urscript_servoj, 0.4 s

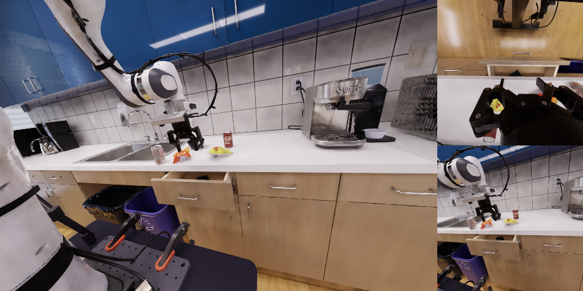R joints 1 -5 -4 -147 -4 145 -5, 456 -24 284, 4 -4 -100, -8 100 -4, 86. Camera -11 -343 464, 89 33 -30, 30 -94 -14
servoj([0.0248, -0.0789, -0.0682, -2.5624, -0.0781, 2.5283, -0.0898])
rq_move(2)

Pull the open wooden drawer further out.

servoj([0.0481, 0.0834, -0.0447, -2.5224, -0.0162, 2.6222, -0.0693])
rq_move(0)
